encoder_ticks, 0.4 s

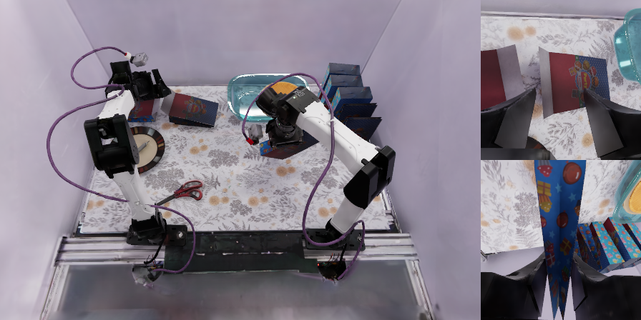R joints 42 97 99 -83 13 -57, 274 -147 221, 25 -9 -96, 96 16 23, 27. L joints 14 110 86 -13 31 -3, 517 340 167, 78 -34 -52, -16 -92 37, 66. Camera -220 27 942, 49 0 -87, 2 -100 1
2529,3154,3170,1098,2197,1395,27,2204,3305,3028,1898,2406,2008,66

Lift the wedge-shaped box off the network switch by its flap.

2419,3127,3064,1048,2367,1333,0,2204,3330,3048,1906,2365,1989,65
